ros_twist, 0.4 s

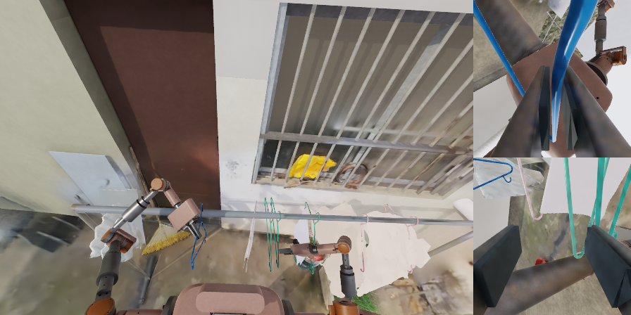R 329 -283 1403, 13 78 -61, 18 -63 -76, 47. L 326 148 1580, -69 -63 -34, 36 -72 60, 7. Camera -49 -1 2470, 71 -2 -71, 1 -100 4

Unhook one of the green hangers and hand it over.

right_twist: {linear: {x: -0.023, y: -0.055, z: -0.073}, angular: {x: -0.28, y: -0.26, z: 0.15}}
right_gripper: {position: 0.046}
left_twist: {linear: {x: 0.000, y: 0.000, z: 0.000}, angular: {x: 0.00, y: 0.00, z: 0.00}}
left_gripper: {position: 0.000}
